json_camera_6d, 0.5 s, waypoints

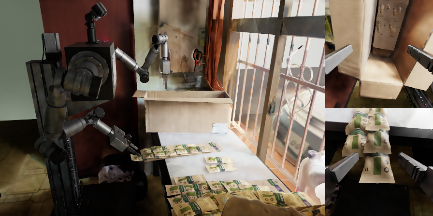R -139 236 1280, 70 59 40, 24 34 -91, 66. L 17 -157 1613, 1 94 33, 13 33 -94, 92. Camera 717, 0 -94 -34
{"right": {"position": [-0.139, 0.236, 1.280], "rotation": [0.673, -0.734, -0.092, 0.242, 0.336, -0.910], "gripper": 0.066}, "left": {"position": [0.017, -0.157, 1.613], "rotation": [0.992, -0.056, 0.118, 0.129, 0.327, -0.936], "gripper": 0.092}}

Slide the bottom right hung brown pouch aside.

{"right": {"position": [-0.139, 0.254, 1.288], "rotation": [0.679, -0.728, -0.091, 0.240, 0.337, -0.910], "gripper": 0.061}, "left": {"position": [0.017, -0.157, 1.613], "rotation": [0.992, -0.055, 0.117, 0.128, 0.326, -0.937], "gripper": 0.092}}
